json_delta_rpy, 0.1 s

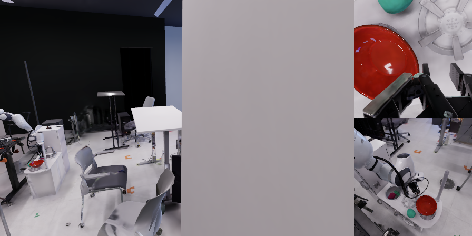R 650 -20 112, -1 -19 -98, 31 93 -19, 34. Camera 1980 -2633 1281, 22 94 -26, 97 -23 0

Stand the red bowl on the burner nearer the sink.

{"arm": {"position": {"x": -4.4, "y": -4.4, "z": -1.2}, "rotation": {"roll": -1.5, "pitch": 0.4, "yaw": 3.6}}}
